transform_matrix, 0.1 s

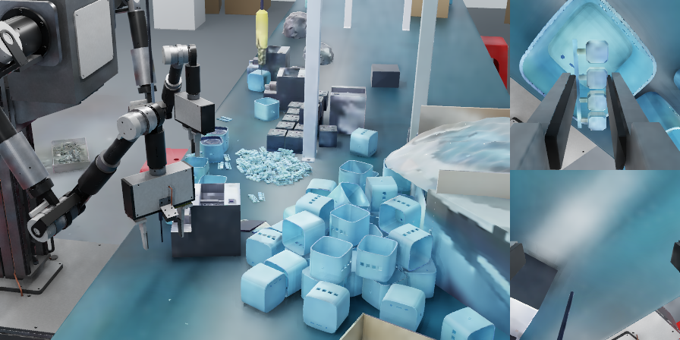R 394 -412 112, 1 3 -100, -69 -72 -3, 82. L 324 113 103, 0 -1 -100, 74 -67 0, 15. Camera 850 -1698 881, -17 90 -41, 98 19 0
right matrix: 0.721 -0.693 0.012 0.394 -0.693 -0.720 0.027 -0.412 -0.010 -0.028 -1.000 0.112; gripper: 0.082
left matrix: 0.673 0.739 -0.005 0.324 0.739 -0.673 -0.010 0.113 -0.011 0.003 -1.000 0.103; gripper: 0.015

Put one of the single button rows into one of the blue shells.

right matrix: 0.721 -0.692 0.012 0.395 -0.692 -0.721 0.027 -0.412 -0.010 -0.028 -1.000 0.112
left matrix: 0.674 0.738 -0.010 0.322 0.738 -0.674 0.000 0.113 -0.007 -0.008 -1.000 0.074; gripper: 0.011
